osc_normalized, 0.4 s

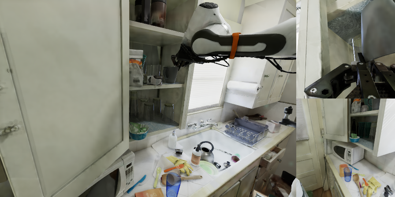R 602 -133 942, 54 -47 -70, 73 67 12, 9. Camera 225 563 943, 64 -72 -26, -74 -67 5

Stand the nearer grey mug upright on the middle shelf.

[0.004, 0.001, -0.002, -0.007, -0.003, -0.005, 0.99]
